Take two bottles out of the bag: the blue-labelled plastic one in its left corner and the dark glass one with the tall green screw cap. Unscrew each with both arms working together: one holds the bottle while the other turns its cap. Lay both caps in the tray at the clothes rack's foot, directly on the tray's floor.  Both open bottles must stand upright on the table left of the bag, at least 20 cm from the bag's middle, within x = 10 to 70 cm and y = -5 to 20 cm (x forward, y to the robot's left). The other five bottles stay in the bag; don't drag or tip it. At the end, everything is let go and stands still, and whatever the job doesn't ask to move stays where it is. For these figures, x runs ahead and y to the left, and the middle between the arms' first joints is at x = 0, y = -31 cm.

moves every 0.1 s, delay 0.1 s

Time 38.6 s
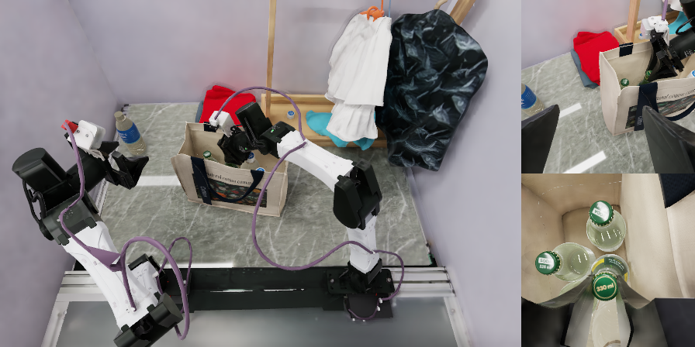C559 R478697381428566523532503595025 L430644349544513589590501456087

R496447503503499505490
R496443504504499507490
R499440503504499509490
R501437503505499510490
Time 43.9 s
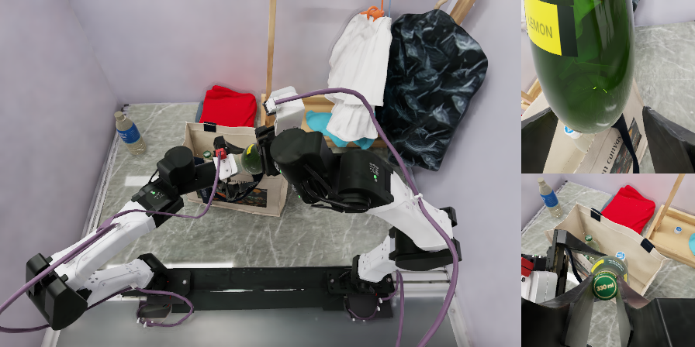C559 R505624343456530585589499546025 L503661350592509537533534412087

R502499500 L518474511507498495500
R502499500 L509477506506498496500
R501499500 L504476504506498496500
R501498500 L501476502506499496500
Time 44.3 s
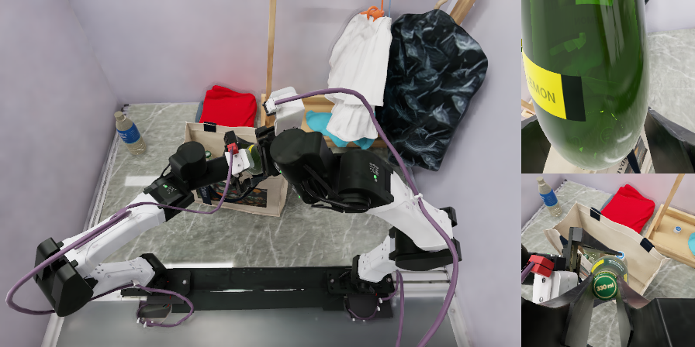C559 R505624343456530585589499546025 L507660353592508539534535413087

R501498500 L501476501506499496500
R501498500 L501478500505500496500
R501498500 L501479500505500496500
R501498500 L501481499504500496500
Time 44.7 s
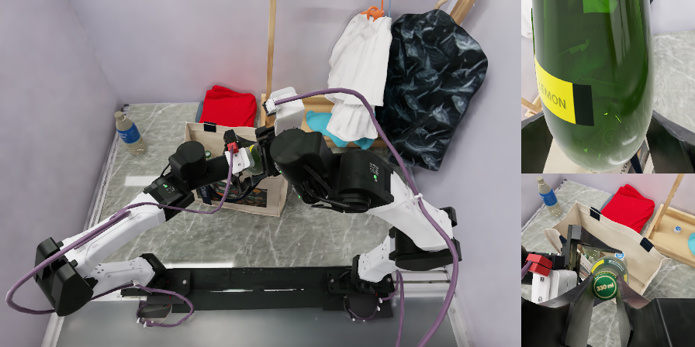C559 R505625343457530585589499546025 L507658353592505540535537414087

R501498500 L500487499503500497500
R501498500 L500494499
R501498500 L499498500
R501498500 L499498499
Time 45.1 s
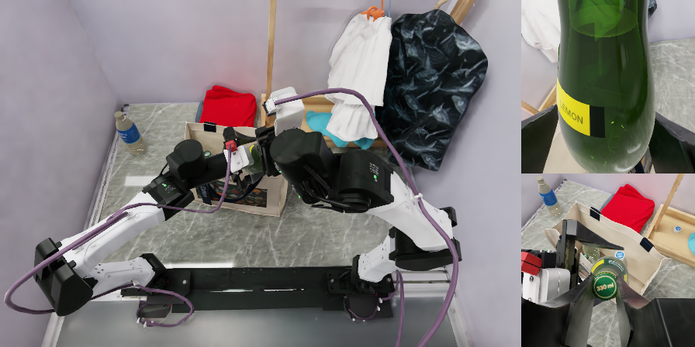C559 R506624343456530585589499546025 L507655353592502540536538415087

R501498500 L499498500
L499498499
L499498500
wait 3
L500499499500500500460
L500500500500500500460
L499500500500500500460
R500502500 L498500501500500500460
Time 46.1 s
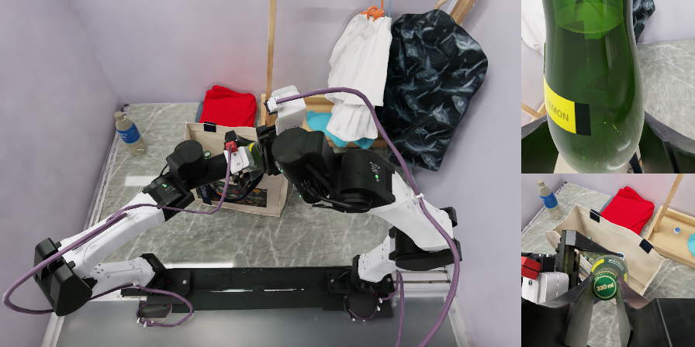C559 R506624343457529585589499546025 L508654352592502539535538414070

R500502500 L499500501500500500460
R500502500 L499500501500500500460
R500502500 L499500501
R500502500
R500502499500497499490 L497500501500500502490
R499502499500494500490 L496501501500501503490
R499502499501485499490 L493501500498504507490
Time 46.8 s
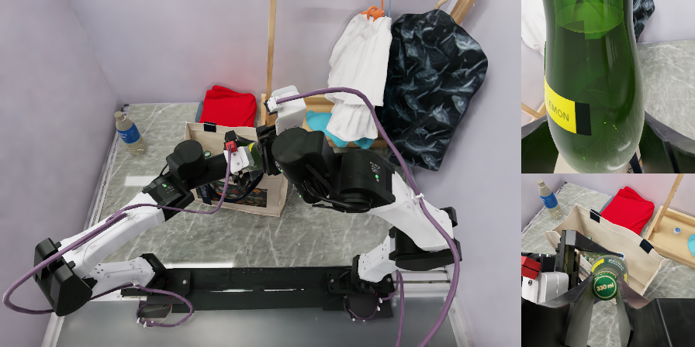C559 R506623343456529585589500546025 L507654352592502538535538414070

R498502497502477499490 L491502498497506511490
R497501496503470499490 L489502497494508514490
R495502494504465497490 L488503495493509515490
R493505494505462495490 L488507493491510516490
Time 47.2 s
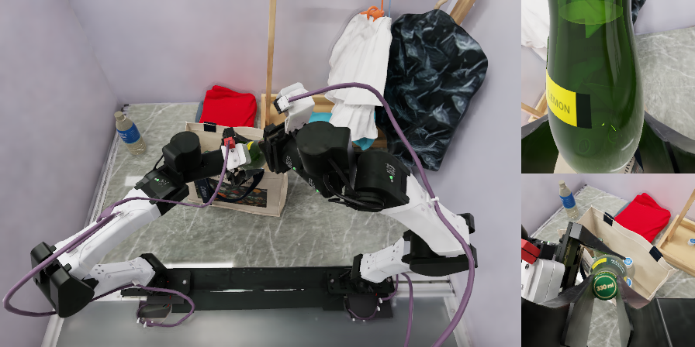C559 R507622344439525575578503563025 L505653351594512532525538411070

R491509492506460494490 L487512492488510517490
R489512490506458494490 L487515489486511518490
R490512487507457494490 L488516486484512518490
R490512485506456495490 L488516482483512517490
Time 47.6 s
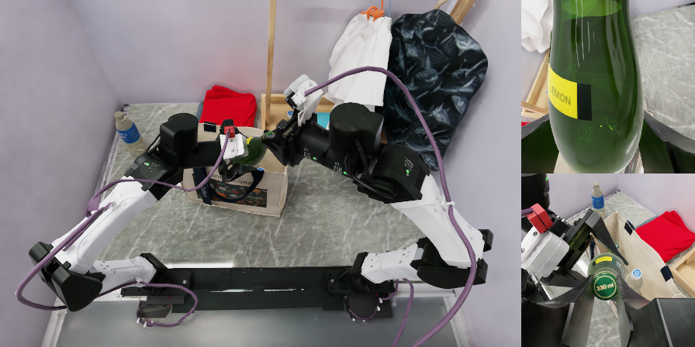C559 R507621345419521554555500583025 L501652351593527523514533406070

R490512484506455496490 L487516480482512516490
R490512484505456497490 L486517478480512515490
R490512485504456498490 L486518477479511514490
R491511487502460498490 L485519478479510513490
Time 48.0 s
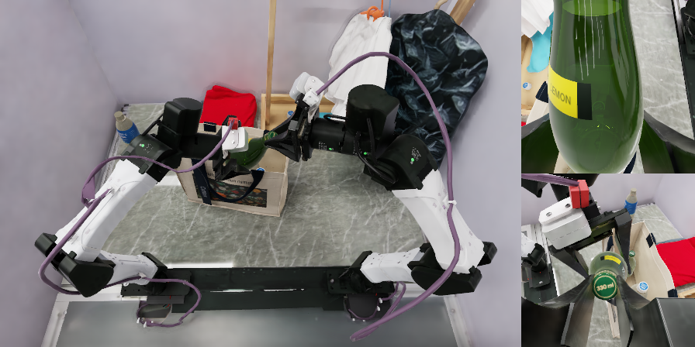C559 R507621343405519527525492596025 L499652348591540510501521402070

R492508487501463498490 L487517478480509511490
R492511485497468497490 L495508477485510505490
R494519487492473494490 L500498478489511499490
R497524490488480493490 L502491480494510495490
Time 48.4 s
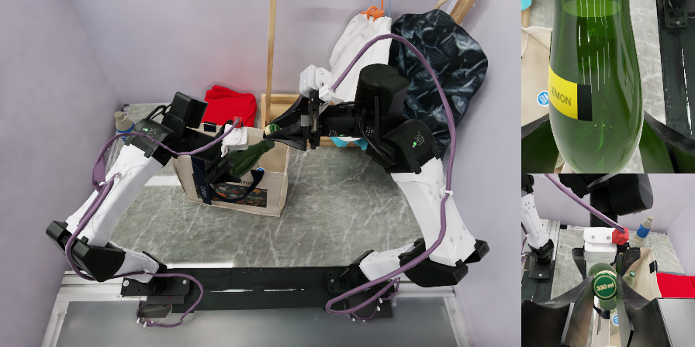C559 R507613342401512505503479598025 L493660346584555502499504400070

R499523493486485492490 L505489483495509493490
R499525494484488492490 L507488486497509492490
R499526497484491491490 L509488487497508492490
R497531499483492491490 L509487487497508492490
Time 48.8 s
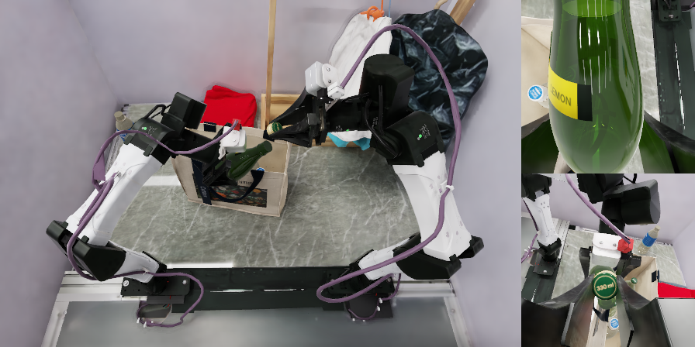C559 R509610340401511498496476597025 L492661345583556500498502400070

R495533501483493491490 L509487487497508492490
R495534502483494491490 L510487487497508492490
R494533503483494491490 L510487487497508492490
R494533503483494491490 L509487488497507492490
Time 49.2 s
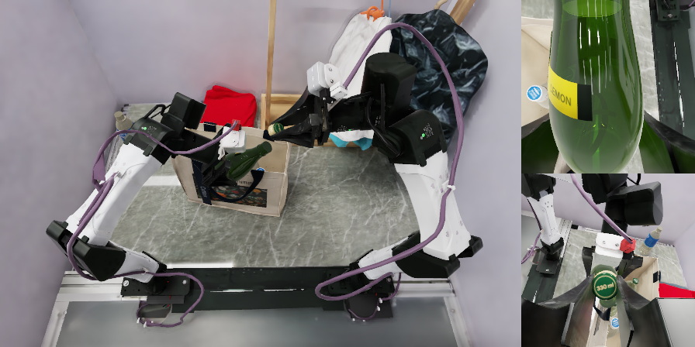C559 R509611339401512497494477597025 L492660344583555498497502400070

R495531503484495492490 L508489490498506493490
R498523499487496494490 L507491491498505494490
R502513493492498496490 L505495494498504496490
R503507492495498498490 L504496496499503497490
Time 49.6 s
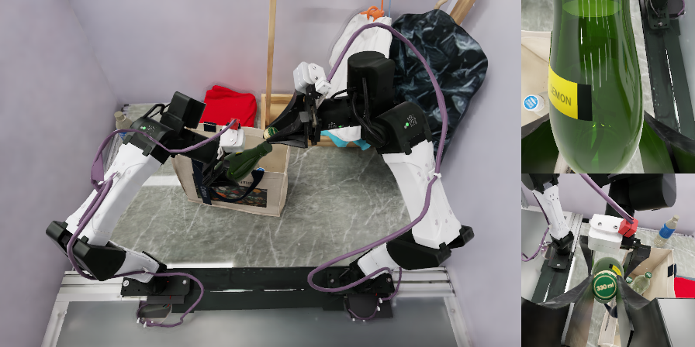C559 R507617341402518491489488599025 L493658342586551494493500400070

R502505495497499498490 L503498498
R501503496
R501500498
R501498499
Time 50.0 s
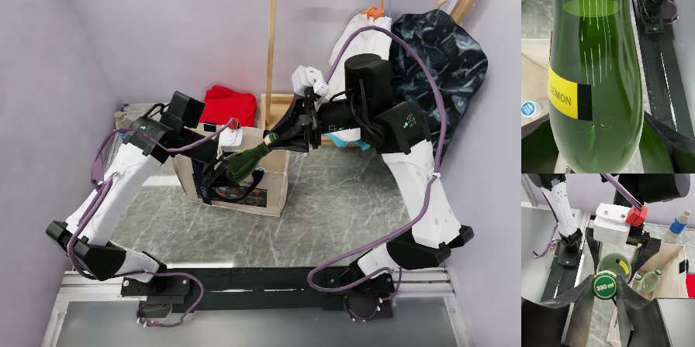C559 R507619340402519490488492599025 L494657341587549492491500400070

R500498500 L500501502
R500497500 L500501502
R500497499 L500501502
R500497499
R500497500
R500497500
R500498500
R500498500
R505498508501504501490 L502488513507499492490
R510499516501507500490 L504475525514498484490
R517508535501516496490 L492465540518492476490
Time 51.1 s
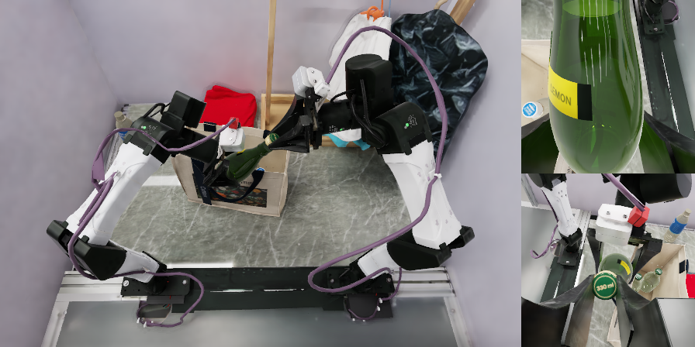C559 R508618340402519491489491599025 L495656344588546494491504400070

R523518553500523493490 L478461549520487472490
R520535569498528488490 L461461550518481471490
R516549578496530484490 L454458549518478471490
R510563585493531482490 L451463547513474473490
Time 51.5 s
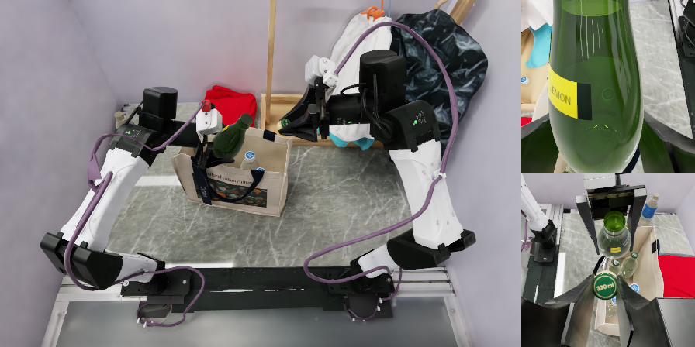C559 R515622354404524513511488599025 L485649360596523518514519403070

R507571592492533482490 L448470547508470475490
R510573592491534483490 L444483548501465479490
R512568590492536485490 L440493550496461482490
R515565587491537488490 L434498551496456485490
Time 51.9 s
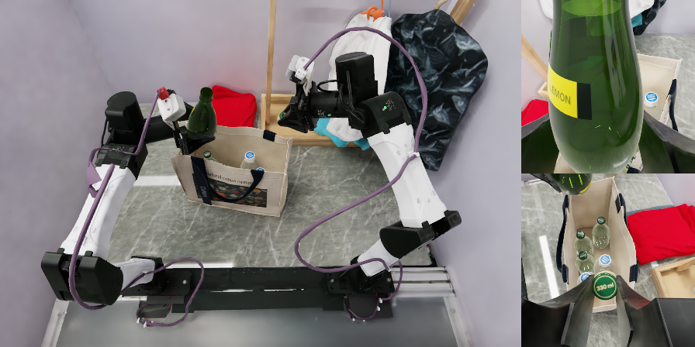C559 R516642377417543535535492593025 L470647373590505544542516411070

R517566585490539490490 L429499553497452488490
R519569583489540492490 L425497554500450490490
R521571581489542493490 L422494554503449491490
R523573577489543494490 L420491555507449491490
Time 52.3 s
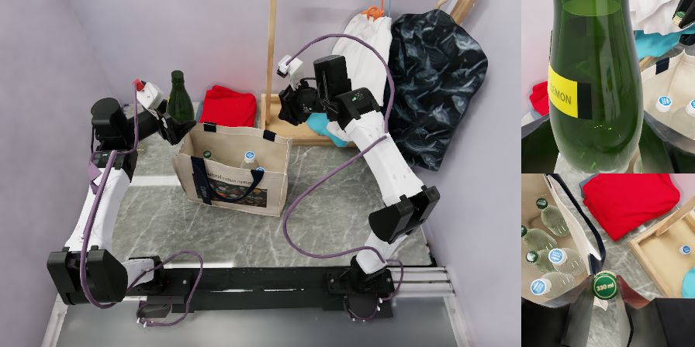C559 R519661398438557554563495578025 L453649386569502573573507432070

R524575573489544494490 L418492556509449491490
R526576569489544495490 L421500557511451492490
R527576566491545495490 L424505555513453492490
R527569568495546497490 L431518553513457493490
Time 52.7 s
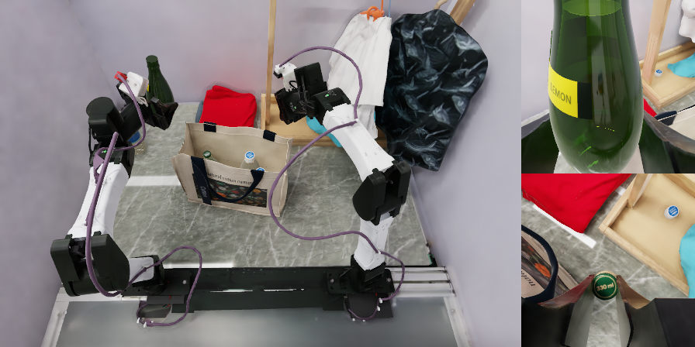C559 R523686416465570562586497552025 L437652402539498592592506461070

R527561569500546498490 L436526550514460493490
R525555572507546501490 L440533548514462494490
R524554574511545503490 L444535545514464495490
R523552570515542505490 L452533538515468495490
